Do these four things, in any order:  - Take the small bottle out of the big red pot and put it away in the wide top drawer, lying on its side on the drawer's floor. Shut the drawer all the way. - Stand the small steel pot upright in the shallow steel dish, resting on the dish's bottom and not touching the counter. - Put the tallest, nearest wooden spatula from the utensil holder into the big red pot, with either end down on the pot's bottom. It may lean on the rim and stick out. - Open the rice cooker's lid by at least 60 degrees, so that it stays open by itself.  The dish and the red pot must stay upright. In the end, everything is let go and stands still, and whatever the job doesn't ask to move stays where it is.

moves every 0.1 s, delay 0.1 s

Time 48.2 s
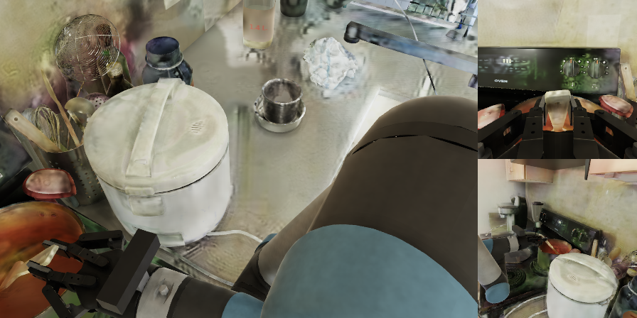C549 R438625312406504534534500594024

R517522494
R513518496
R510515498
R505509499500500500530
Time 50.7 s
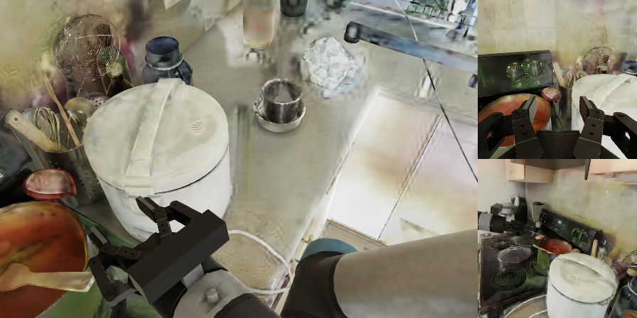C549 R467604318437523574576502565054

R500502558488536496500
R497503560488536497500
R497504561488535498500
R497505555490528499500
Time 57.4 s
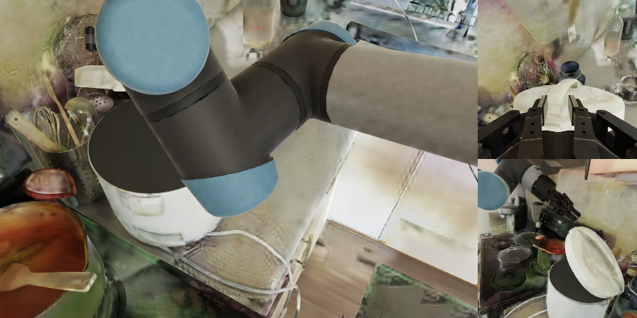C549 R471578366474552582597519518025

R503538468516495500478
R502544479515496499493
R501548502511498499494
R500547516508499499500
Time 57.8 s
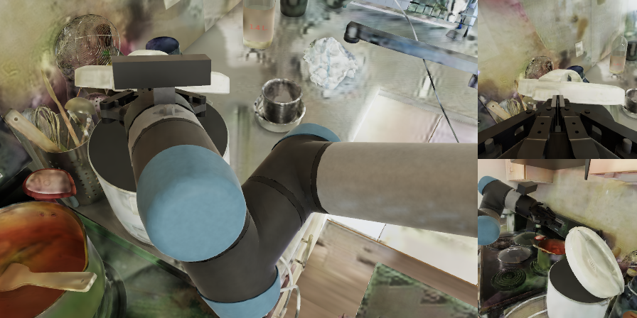C549 R473587355469535589595516527001

R500532533503499499500
R500518539502499498500
R502492544
R503477545
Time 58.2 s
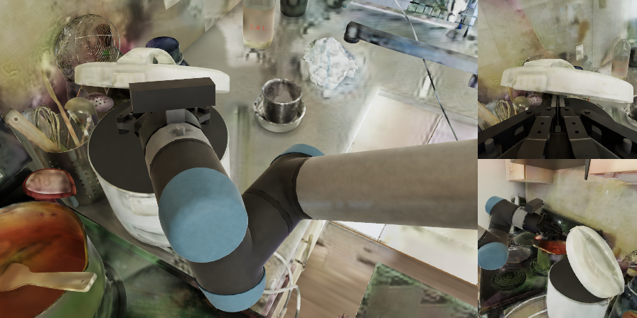C549 R472598366468528591595513529001

R505466544
R506466542
R505474534
R504481528
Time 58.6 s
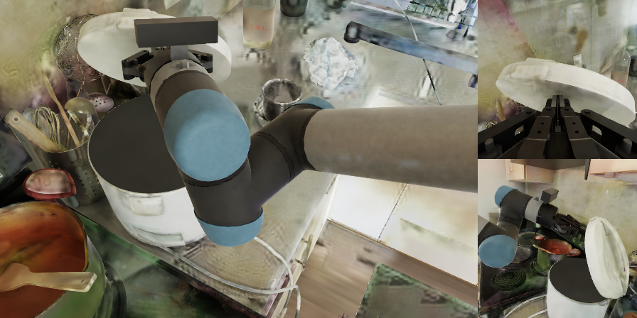C549 R474587382468528591595512529001

R503489519
R502493515
R501497508
R501499504
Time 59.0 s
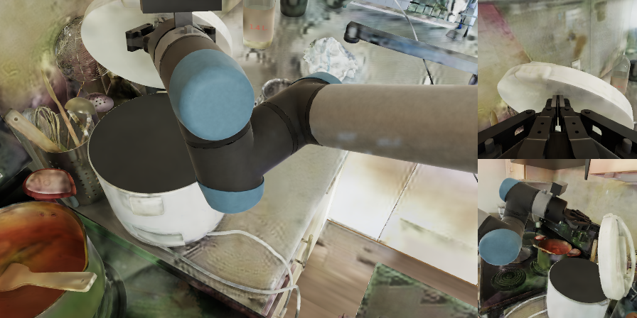C549 R474582389468528591595512529001

R500501501
hold
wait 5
R500503494
R500505487
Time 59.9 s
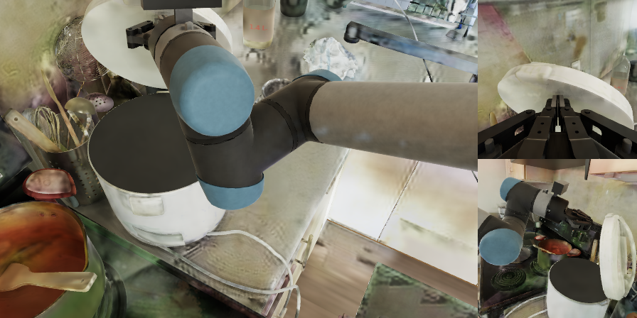C549 R474582389468528591595512529001

R501504472499500500514
R502502461499500501510
R506495449500500501540
R510491443500500500535
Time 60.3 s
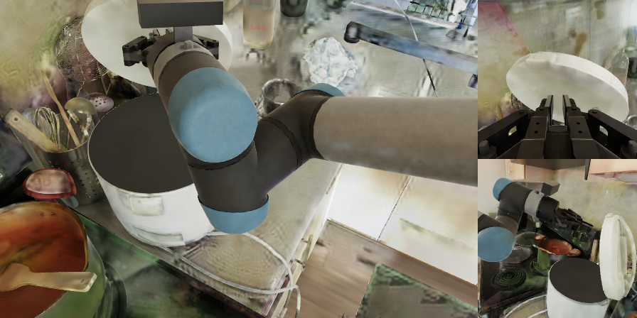C549 R475583379468529590595512529013

R511487447500500500540
R510488454500500500540
R508491468500500500540
R506494476500500500533
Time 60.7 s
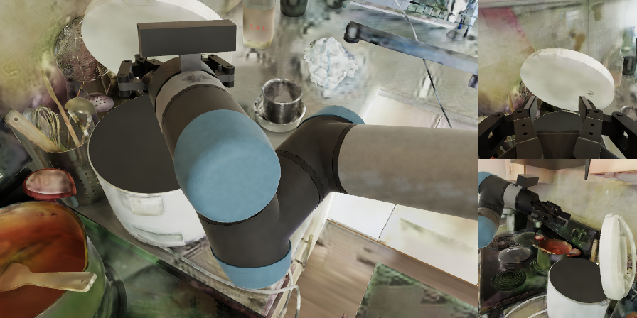C549 R479579362469528591595512529059

R503497488500500500520
R501499494500500500507
R501500498
R500500498
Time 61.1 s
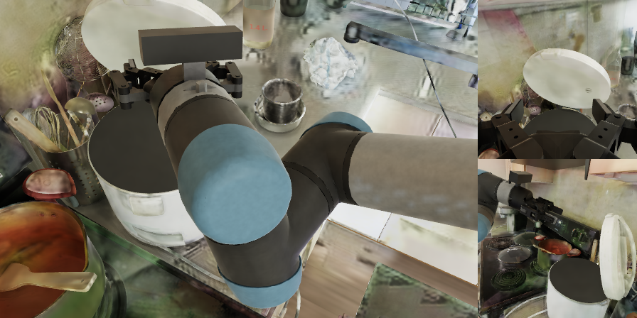C549 R480578358469528591595512529085

R500500498
hold
hold
hold
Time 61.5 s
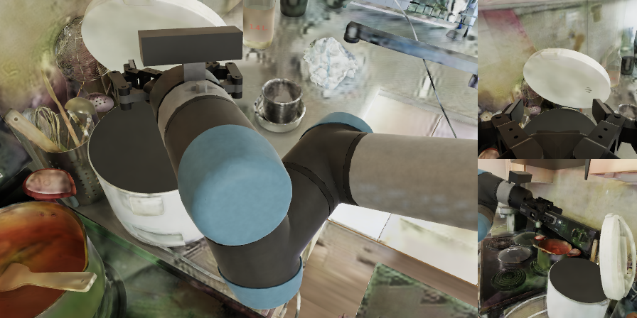C549 R480578358469528591595512529085

hold
hold
hold
hold
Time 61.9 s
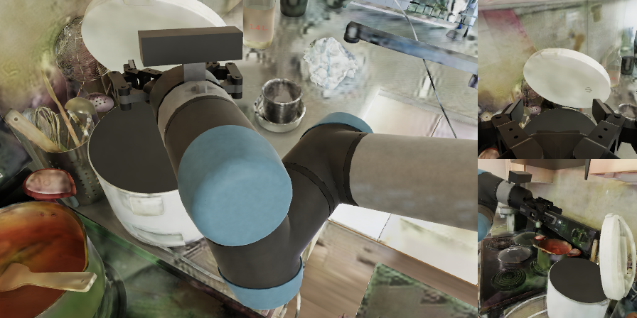C549 R480578357469528591595512529085

hold
hold
hold
hold
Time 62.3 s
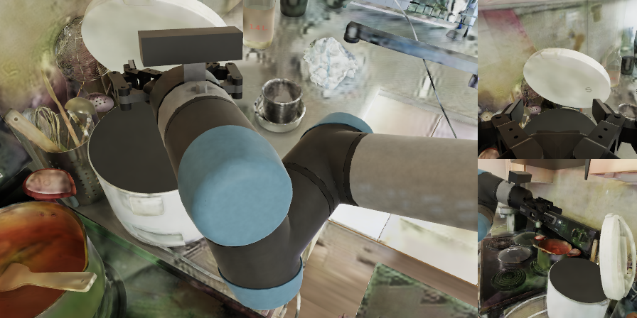C549 R480578357469529591595512529085

done
